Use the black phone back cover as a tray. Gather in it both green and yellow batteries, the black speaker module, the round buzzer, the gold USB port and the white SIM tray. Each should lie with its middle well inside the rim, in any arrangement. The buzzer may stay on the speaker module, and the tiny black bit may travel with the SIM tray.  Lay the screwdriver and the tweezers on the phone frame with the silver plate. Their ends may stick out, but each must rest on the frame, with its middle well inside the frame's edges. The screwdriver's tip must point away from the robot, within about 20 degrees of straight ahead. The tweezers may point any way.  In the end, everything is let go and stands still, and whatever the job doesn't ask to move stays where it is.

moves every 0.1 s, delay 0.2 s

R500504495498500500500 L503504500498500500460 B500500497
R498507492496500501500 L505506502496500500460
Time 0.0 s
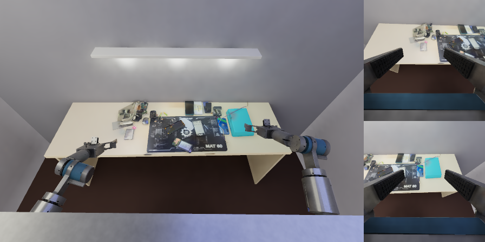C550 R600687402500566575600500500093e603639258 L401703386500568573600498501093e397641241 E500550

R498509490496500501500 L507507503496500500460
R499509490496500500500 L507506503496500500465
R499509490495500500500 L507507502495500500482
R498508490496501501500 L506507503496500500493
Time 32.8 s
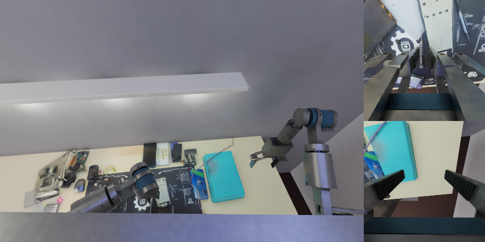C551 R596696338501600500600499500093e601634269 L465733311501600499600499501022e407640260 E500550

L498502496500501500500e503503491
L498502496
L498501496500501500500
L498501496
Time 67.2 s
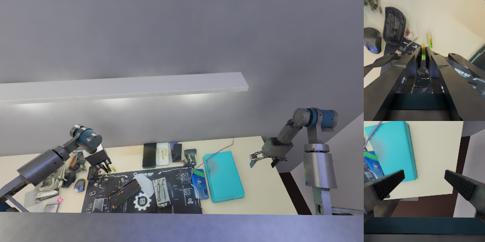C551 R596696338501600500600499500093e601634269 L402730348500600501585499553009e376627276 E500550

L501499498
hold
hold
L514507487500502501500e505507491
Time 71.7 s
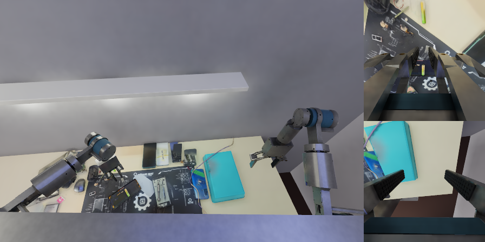C551 R596696338501600500600499500093e601634269 L417730339499600499578501563024e383633271 E500550

L477504524501495499500e498489517
L492501510e500495507
L498500503
hold
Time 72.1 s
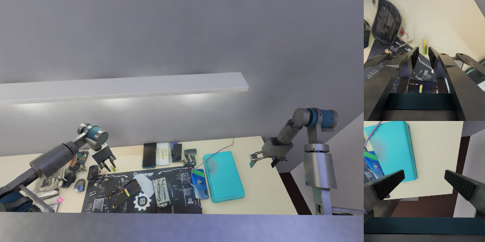C551 R596696338501600500600499500093e601634269 L403735354500600500572500569024e382626282 E500550

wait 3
L501502501
L502503502
L501503502
L501503502
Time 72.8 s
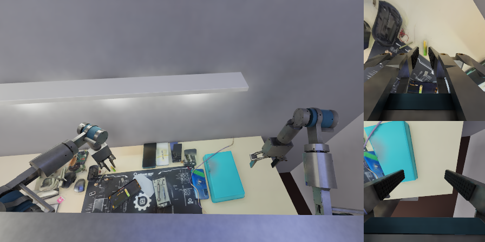C551 R596696338501600500600499500093e601634269 L403735355500600500572501570024e382626283 E500550

L501504503
L501504502
L502504502
L501504502
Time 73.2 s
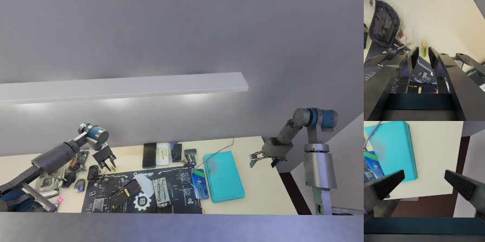C551 R596696338501600500600499500093e601634269 L403737355500600500572500570024e383625284 E500550

L501504502500499500500
L501502501
L501502501
L500504501
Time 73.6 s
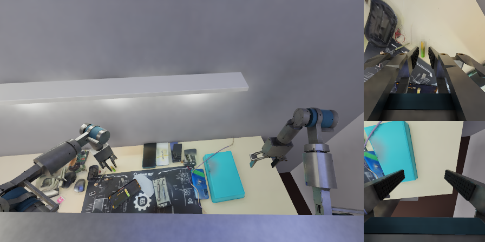C551 R596696338501600500600499500093e601634269 L404738356500600499571500570024e384625285 E500550

L500504500
L500504500
L500504500
L500503500
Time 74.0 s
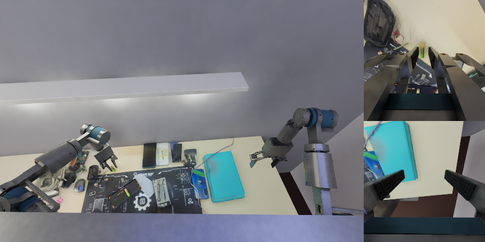C551 R596696338501600500600499500093e601634269 L404739356500600499571500571024e385625285 E500550

L500503501
L500503500
hold
hold
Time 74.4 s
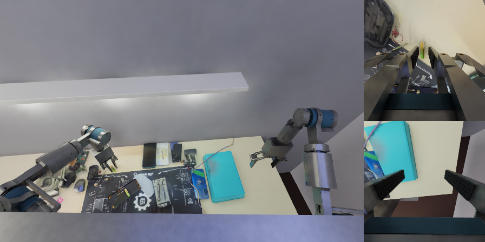C551 R596696338501600500600499500093e601634269 L404741356500600499571500571024e386625285 E500550

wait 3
L500501501500500500495
L500501501500500500495
L500500500500500500490
L500500500500500500490
L500501500500500500491
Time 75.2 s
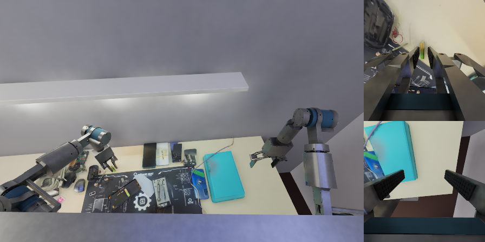C551 R596696338501600500600499500093e601634269 L404741356500600499571500571020e386625285 E500550

L500501500500500500494
L500500500500500500495
L500500500500500500495
L500501500500500500495
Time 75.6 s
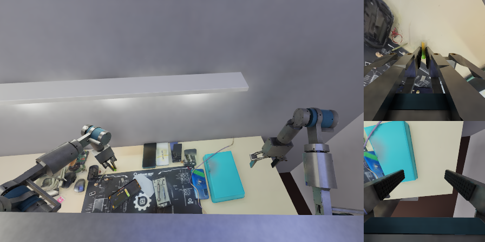C551 R596696338501600500600499500093e601634269 L404741356500600500571500571009e386625285 E500550

L500501500500500500495
L500494500500500500505
L500488500
L506482488
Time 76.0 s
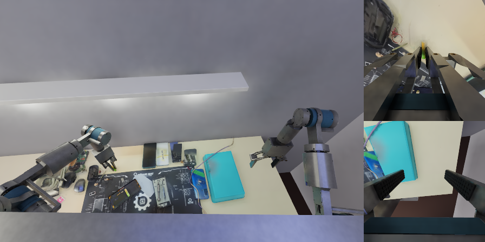C551 R596696338501600500600499500093e601634269 L404740356500600500571500571009e385625285 E500550

L511476475
L511475469
L511475470
L507486483
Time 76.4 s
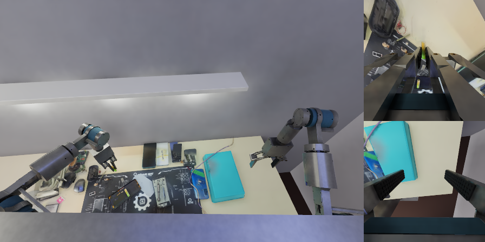C551 R596696338501600500600499500093e601634269 L408731351501600500571499571009e382628279 E500550

L501499494
hold
hold
L506507483500503501500e499506488
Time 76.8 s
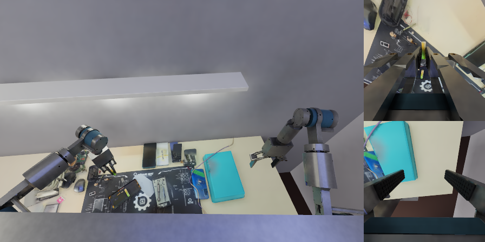C551 R596696338501600500600499500093e601634269 L410726344501600500571500570009e379631272 E500550

L522519445500508502500e496517461
L538523415500510500500e495522441
L535516424499508499500e496516448
L514507464499504499500e498506477
L502502493
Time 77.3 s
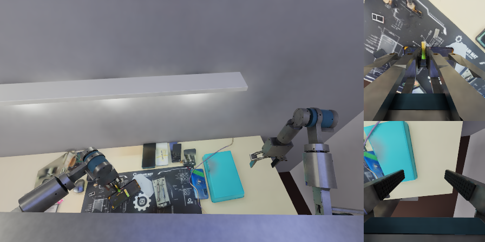C551 R596696339501600500600499500093e601634269 L421732321500600500578500563009e378636258 E500550

hold
hold
hold
L501503502
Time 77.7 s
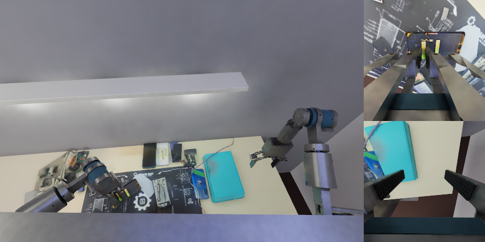C551 R596696338501600500600499500093e601634269 L423733315500600499579500561009e377637253 E500550

L503506504
L502507504
L503506504
L502506502
L501506501
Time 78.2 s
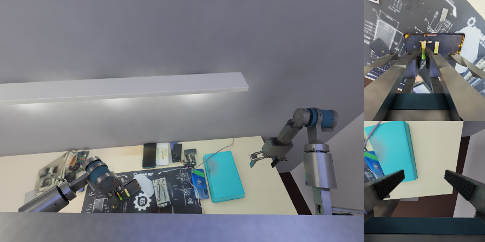C551 R596696338501600500600499500093e601634269 L423735317500600499579500561009e378637254 E500550

L500506500
L500506500
L500504500
L500503500
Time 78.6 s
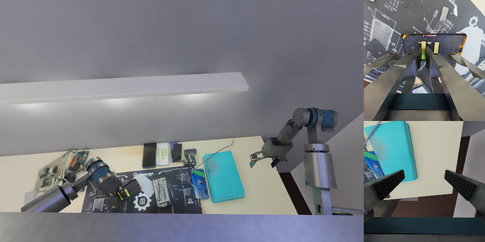C551 R596696338501600500600499500093e601634269 L423738317500600499579500561009e379637255 E500550

L500502500500500500514
L500501500500500500510
L500500500500500500507
L501500500
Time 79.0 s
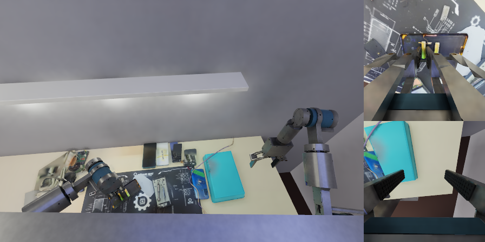C551 R596696338501600500600499500093e601634269 L423739317500600499579500561015e379637255 E500550

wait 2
L500494500
L500488500
L495486506500491500510
L490486511500483500510
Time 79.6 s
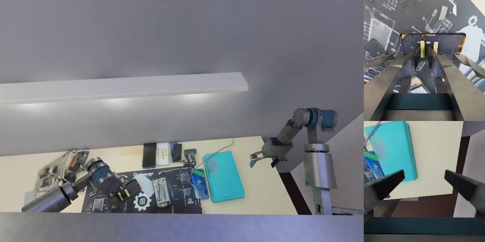C551 R596696338501600500600499500093e601634269 L424737317500600500579500561018e380637255 E500550

L495492507500474500507
L499498502500465500500
L496494505500471500500
L491488511500480500500
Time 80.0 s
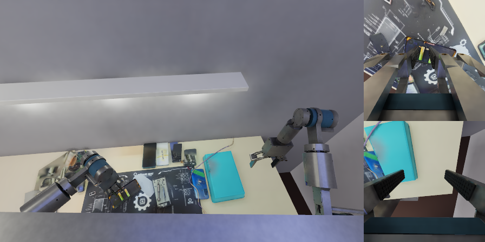C551 R596696338501600500600499500093e601634269 L421732321500600500556500583026e382638254 E500550

L494492508500489500500
L500498502
hold
hold
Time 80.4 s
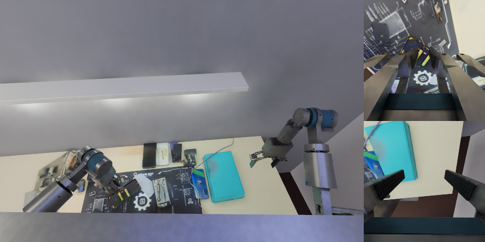C551 R596696338501600500600499500093e601634269 L419729323500600500533500595026e386639253 E500550

hold
L496503505500496500500e498499505
L484508518499487500500e493495516
L472513532499477500500e489490527
L463512540501470501500e486487532
L464508537501472500500e486486528
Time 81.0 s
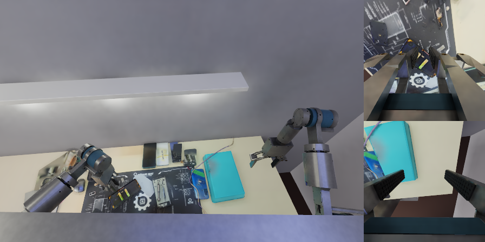C551 R596696338501600500600499500093e601634269 L417731326500600498524501597026e386638256 E500550

L476503525500482499500e491490519
L490500511500493500500e497496509
L499500503
hold
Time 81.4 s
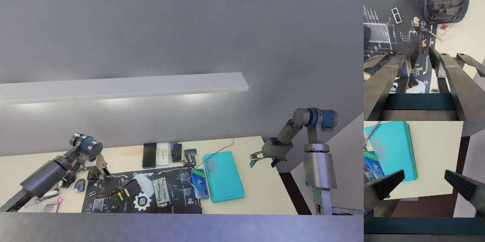C551 R596696338501600500600499500093e601634269 L401734341500600499485501599026e380633267 E500550

hold
hold
L502501501
L503502501
L503503501
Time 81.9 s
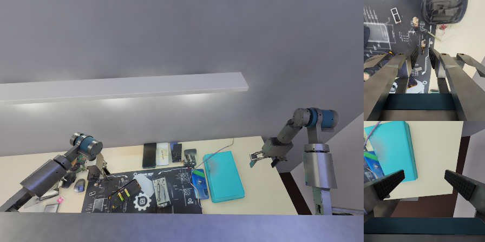C551 R596696338501600500600499500093e601634269 L402734341500600499484501599026e381633268 E500550

L503503501
L502503502
L501504501
L500504500
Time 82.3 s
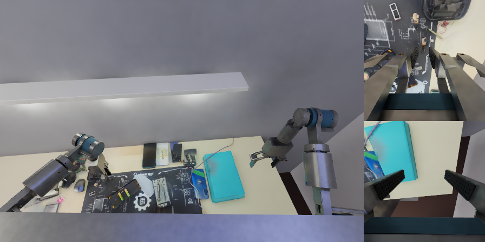C551 R596696338501600500600499500093e601634269 L403735341500600499484501599026e381633268 E500550

L500503500
hold
hold
hold
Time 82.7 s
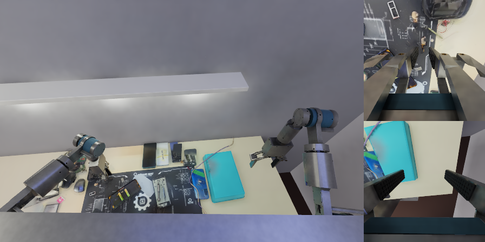C551 R596696338501600500600499500093e601634269 L403737341500600499484501599026e382633269 E500550

hold
L499502500
L498503500
L498504499
L498504499
L498503499
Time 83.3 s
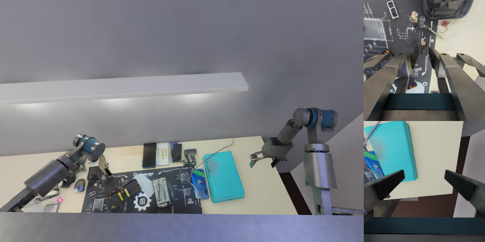C551 R596696338501600500600499500093e601634269 L403737341500600499484501599026e382633269 E500550

L499503500
L500504500
L500503500
L500503500
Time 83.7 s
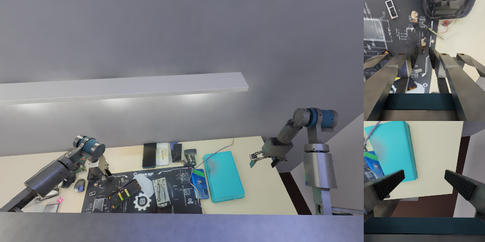C551 R596696338501600500600499500093e601634269 L403739341500600499484501599026e382633269 E500550

L500503500
L499503500
L500502500
L500502500
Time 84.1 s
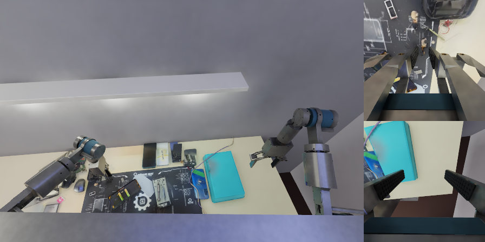C551 R596696338501600500600499500093e601634269 L402740341500600499484501599026e382633269 E500550

hold
L500500500
hold
L500500499
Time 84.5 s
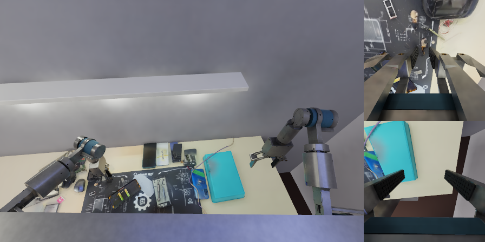C551 R596696338501600500600499500093e601634269 L402740341500600499485501599026e382633269 E500550

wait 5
L500501500
L500501500500500500495
L500501500500500500495
L500501500500500500495
L500501500500500500490
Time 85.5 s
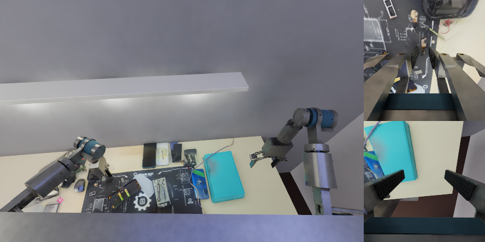C551 R596696338501600500600499500093e601634269 L402740341500600499484501599026e382633268 E500550

L500501500500500500495
L500500500500500500491
L500500500500500500495
L500501500500500500495
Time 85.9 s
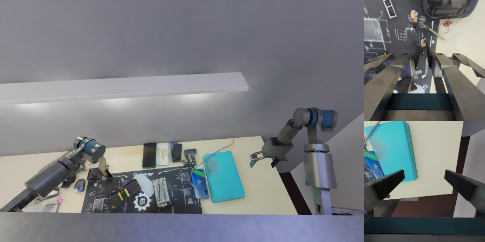C551 R596696338501600500600499500093e601634269 L402740341500600499484501599018e382633268 E500550

L500495500500500500495
L500488500500500500505
L507486498500494500500
L514486496500489500500
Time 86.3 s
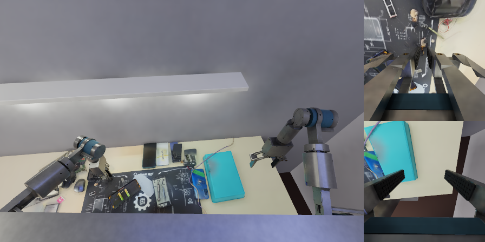C551 R596696338501600500600499500093e601634269 L403739341500600500485500599018e382633268 E500550

L514489496500491500500
L510493497500494500500
L504497498500497500500
hold
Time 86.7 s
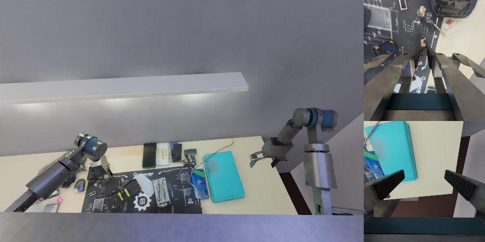C551 R596696338501600500600499500093e601634269 L407733340500600500472500596018e384634267 E500550

hold
hold
L506500499
L512500497
L513501496
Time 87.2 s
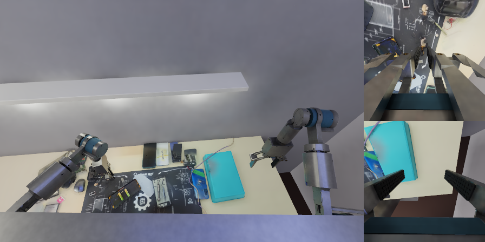C551 R596696338501600500600499500093e601634269 L408733339500600500470500596018e385635266 E500550

L513502496
L514501496
L514501496
L509501498
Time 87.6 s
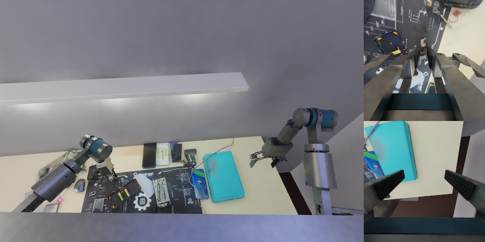C551 R596696338501600500600499500093e601634269 L414733338500600500470500595018e388636266 E500550

L510501498
L512501497
L514501496
L513501496
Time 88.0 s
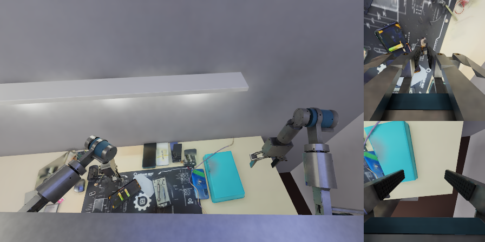C551 R596696338501600500600499500093e601634269 L418733337500600500470500595018e391636265 E500550

L514501496
L514501496
L510501497
L509501498
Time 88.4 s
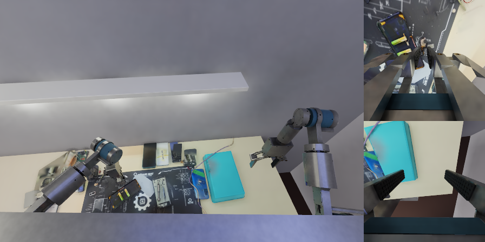C551 R596696338501600500600499500093e601634269 L424733335500600500470500595018e394637265 E500550

L512501497
L514501496
L513501496
L513501496
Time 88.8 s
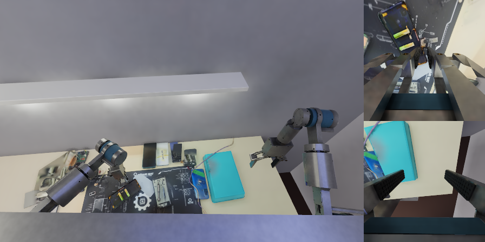C551 R596696338501600500600499500093e601634269 L428733334500600500470500595018e396638264 E500550

L514501496
L510501498
L507503498500498500500
L508505498500495500500
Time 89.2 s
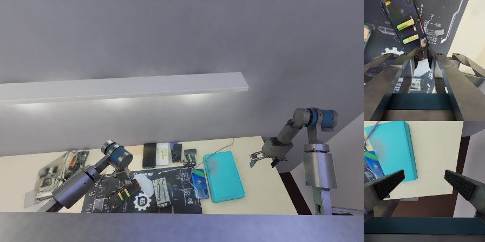C551 R596696338501600500600499500093e601634269 L435734332500600500470500595018e400638264 E500550

L508506498500496500500
L506506499500497500500
L503506499
L501506499e507501497
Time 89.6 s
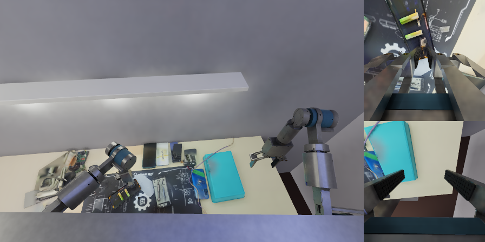C551 R596696338501600500600499500093e601634269 L437735331500600499465501594018e402638263 E500550

L500506500e507501498
L500505500
L500504500
L500503500
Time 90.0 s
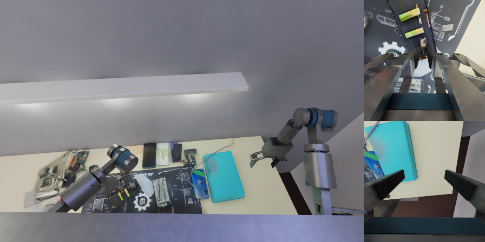C551 R596696338501600500600499500093e601634269 L438738331500600499464501593018e404639262 E500550

L500502501500500500514
L500501500500500500508
hold
hold
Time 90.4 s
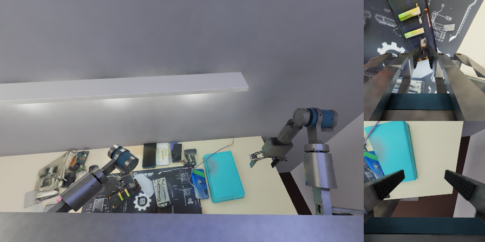C551 R596696338501600500600499500093e601634269 L438739330500600499464501593023e404639262 E500550

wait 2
L500494500
L500487500
L485479498500502500505
L471473495500503500505
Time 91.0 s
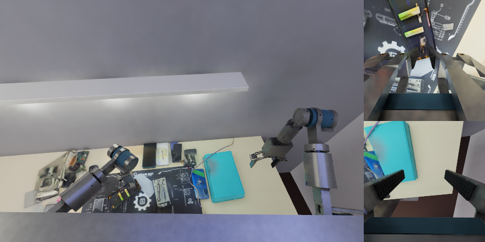C551 R596696338501600500600499500093e601634269 L438737331500600500464500593026e404639262 E500550

L464471492500502500500
L465471492499503500500
L480485496
L495498499
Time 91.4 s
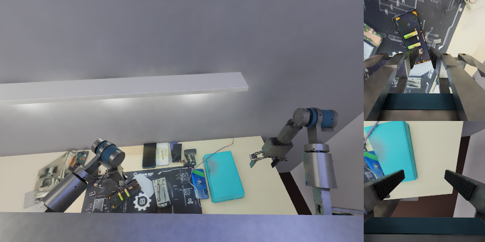C551 R596696338501600500600499500093e601634269 L427725329500600500468500595029e397639259 E500550

hold
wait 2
L478511494500498499500e487501490
L426531483499494499500e458499472
L386537477500492501500e440492462
